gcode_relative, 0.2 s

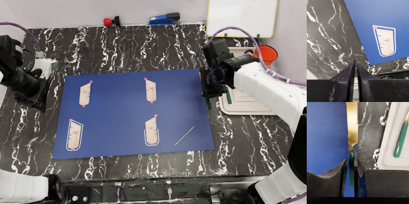R 354 -186 64, 39 2 -92, 7 -100 1, 12. L 267 369 120, 15 -5 -99, -26 -97 1, 0. Camera 2 -1 702, 44 2 -90, 2 -100 -1

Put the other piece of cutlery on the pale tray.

T1 G91 G1 X6.0 Y-19.3 Z-0.4 A-0.2 B0.1 C-0.9 S0.0
